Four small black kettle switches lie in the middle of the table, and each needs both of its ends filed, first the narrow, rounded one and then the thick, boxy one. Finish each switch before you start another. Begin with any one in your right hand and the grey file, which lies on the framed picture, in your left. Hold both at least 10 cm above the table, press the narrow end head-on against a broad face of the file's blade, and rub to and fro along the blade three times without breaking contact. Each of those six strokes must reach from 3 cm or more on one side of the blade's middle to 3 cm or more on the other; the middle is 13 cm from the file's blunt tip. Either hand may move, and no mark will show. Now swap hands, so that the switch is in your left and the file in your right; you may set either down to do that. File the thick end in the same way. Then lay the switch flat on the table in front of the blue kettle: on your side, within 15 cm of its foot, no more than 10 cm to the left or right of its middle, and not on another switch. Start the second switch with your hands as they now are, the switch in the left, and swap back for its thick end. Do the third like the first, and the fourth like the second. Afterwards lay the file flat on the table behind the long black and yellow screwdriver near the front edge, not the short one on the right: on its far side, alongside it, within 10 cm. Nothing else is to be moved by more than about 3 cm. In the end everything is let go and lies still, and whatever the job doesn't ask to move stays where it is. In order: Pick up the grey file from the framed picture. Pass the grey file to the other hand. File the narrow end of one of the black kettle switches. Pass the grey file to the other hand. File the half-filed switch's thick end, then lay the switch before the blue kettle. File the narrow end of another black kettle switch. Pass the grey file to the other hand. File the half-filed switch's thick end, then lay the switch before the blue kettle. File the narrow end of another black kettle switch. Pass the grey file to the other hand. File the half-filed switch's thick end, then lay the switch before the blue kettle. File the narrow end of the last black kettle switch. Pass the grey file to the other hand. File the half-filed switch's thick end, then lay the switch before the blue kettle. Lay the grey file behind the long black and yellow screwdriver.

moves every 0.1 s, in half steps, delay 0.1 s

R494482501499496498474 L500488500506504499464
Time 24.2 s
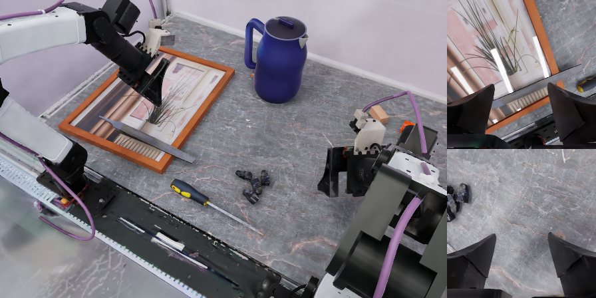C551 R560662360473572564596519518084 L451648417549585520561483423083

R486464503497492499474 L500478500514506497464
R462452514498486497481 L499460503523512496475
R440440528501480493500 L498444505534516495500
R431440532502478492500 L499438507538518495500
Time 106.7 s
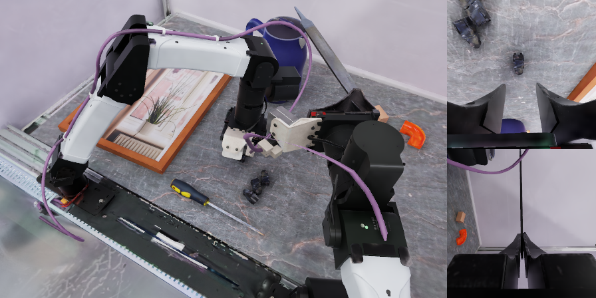C551 R548593361502500600501400500004 L506664389489598484403492523047

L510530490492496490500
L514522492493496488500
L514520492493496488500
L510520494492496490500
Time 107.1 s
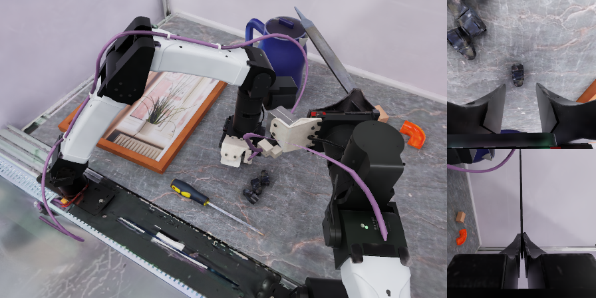C551 R548593361502500600501400500004 L505670388489598482403493523047

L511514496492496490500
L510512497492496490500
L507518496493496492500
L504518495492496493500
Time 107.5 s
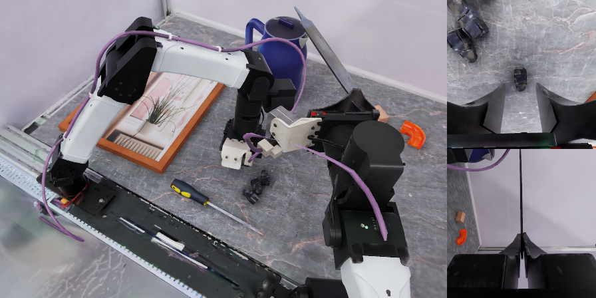C551 R548593361502500600501400500004 L506672388491598480403495522047

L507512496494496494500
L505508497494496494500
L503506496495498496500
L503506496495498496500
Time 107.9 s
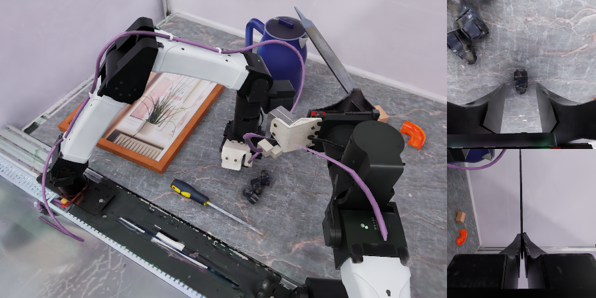C551 R548593361502500600501400500004 L506673388492597479402497522047

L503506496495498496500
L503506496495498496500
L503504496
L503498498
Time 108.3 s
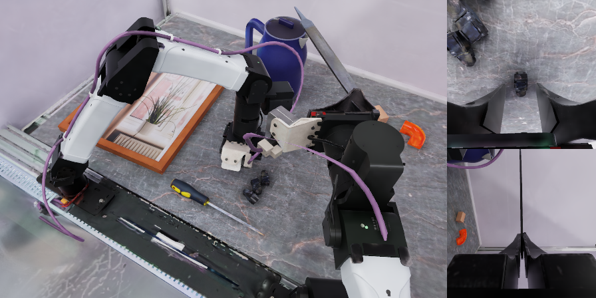C551 R548593361502500600501400500004 L506674388492597478402497521047

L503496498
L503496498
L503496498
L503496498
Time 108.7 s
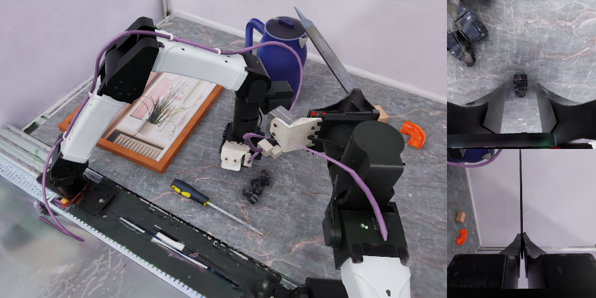C551 R548593361502500600501400500004 L506675388493597477402498521047

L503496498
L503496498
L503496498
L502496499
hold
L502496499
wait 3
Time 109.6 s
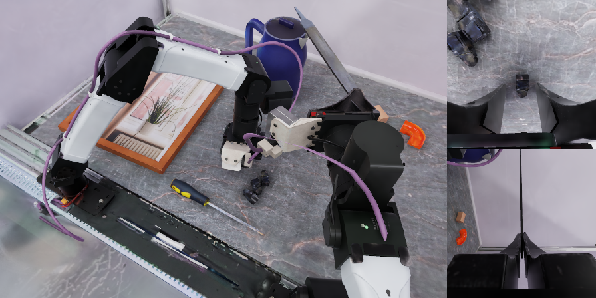C551 R548593361502500600501400500004 L507675387494597477402499521047

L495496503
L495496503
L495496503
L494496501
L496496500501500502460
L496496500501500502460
